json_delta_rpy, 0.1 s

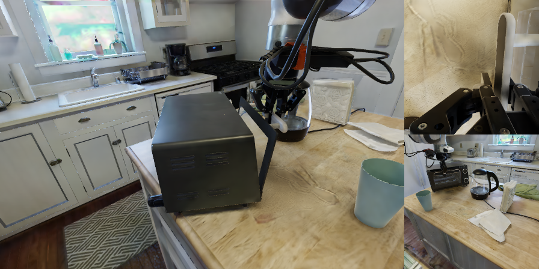R 575 47 175, 4 9 -100, 55 83 9, 20. Camera 311 465 389, 72 -52 -45, -62 -78 -8

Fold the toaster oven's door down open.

{"arm": {"position": {"x": -6.5, "y": -9.4, "z": -10.8}, "rotation": {"roll": 3.3, "pitch": -2.0, "yaw": -0.2}, "grip": 0.23}}
